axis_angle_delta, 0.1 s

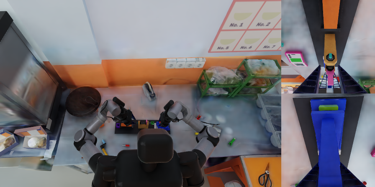R 370 -136 77, 2 22 -97, -100 5 -1, 30. L 376 66 137, -3 -46 -89, 100 -6 0, 34. Camera -100 49 1320, 53 -3 -85, -5 -100 1

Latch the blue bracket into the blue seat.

right position: -0.1 0.2 -0.4; rotation: 0.92 0.40 -0.01 1.2; gripper: 0.0
left position: 0.0 0.0 0.0; rotation: 0.25 -0.76 -0.60 0.1; gripper: 3.4
